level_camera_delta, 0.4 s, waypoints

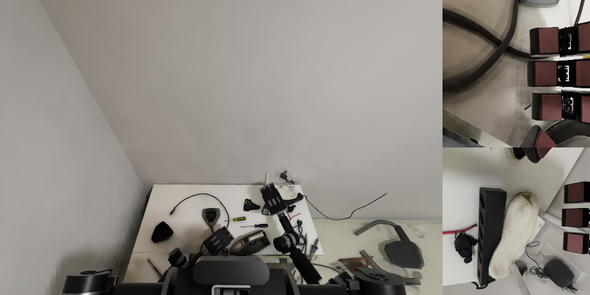R 295 1263 669, -71 57 42, 46 -7 88, 66, tips -26 91 162, -18 158 184, -23 181 160, -21 200 131. L 15 1390 426, 85 48 -21, -17 -12 -98, 12, tips -19 -100 156, -31 -107 128, -41 -128 107, -40 -146 81. Camera 1410, -1 73 68, 100 2 0

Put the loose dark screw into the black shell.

R500500500500500500499t500500500i500500500m501501501r501501501 L502497506500514502494t501500499i499505496m501505496r501506496
